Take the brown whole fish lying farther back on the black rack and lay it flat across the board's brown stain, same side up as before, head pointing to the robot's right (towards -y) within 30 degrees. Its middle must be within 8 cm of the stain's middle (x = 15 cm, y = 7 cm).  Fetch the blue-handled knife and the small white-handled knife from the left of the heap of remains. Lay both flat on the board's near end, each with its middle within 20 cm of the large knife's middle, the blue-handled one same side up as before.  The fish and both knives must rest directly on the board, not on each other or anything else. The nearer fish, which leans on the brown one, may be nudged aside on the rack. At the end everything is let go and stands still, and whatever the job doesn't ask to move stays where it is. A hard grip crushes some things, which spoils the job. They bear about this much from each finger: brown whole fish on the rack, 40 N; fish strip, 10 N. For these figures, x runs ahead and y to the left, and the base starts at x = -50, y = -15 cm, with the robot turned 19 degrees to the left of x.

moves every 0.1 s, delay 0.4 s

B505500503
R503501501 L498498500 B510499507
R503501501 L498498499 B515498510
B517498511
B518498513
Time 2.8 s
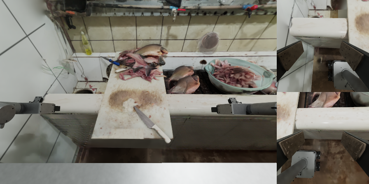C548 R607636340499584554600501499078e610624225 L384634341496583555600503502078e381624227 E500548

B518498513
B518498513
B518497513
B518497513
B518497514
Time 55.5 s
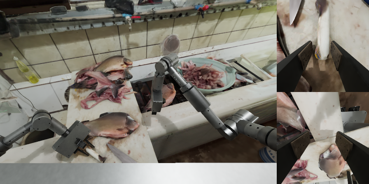C548 R522653349500600500494500400054e587615300 L433679300544588482451506413044e346613240 E500548

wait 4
L500490500
L500481499
L492471498
L484463497
L470472495
L459483492
L465491492
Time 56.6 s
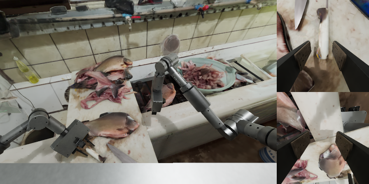C548 R522653349500600500494500400054e587615300 L433671299545587482451507413044e345612239 E500548

L476494494
L489497497
L496500499
hold
hold
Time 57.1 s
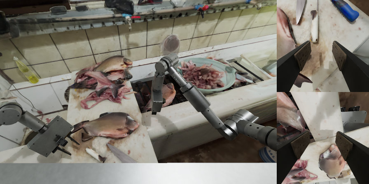C548 R522653349500600500495500400054e587615300 L418661296545587482451507413044e338605234 E500548

hold
hold
hold
hold
hold
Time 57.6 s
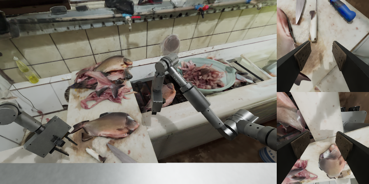C548 R522653349500600500494500400054e587615300 L417661296545587482452507413044e337604233 E500548

hold
hold
hold
hold
hold
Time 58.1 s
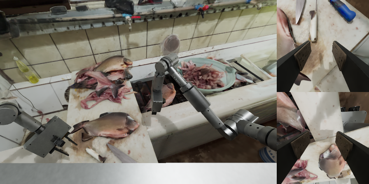C548 R522653349500600500494500400054e587615300 L417661296545588482452507413044e337604233 E500548

done
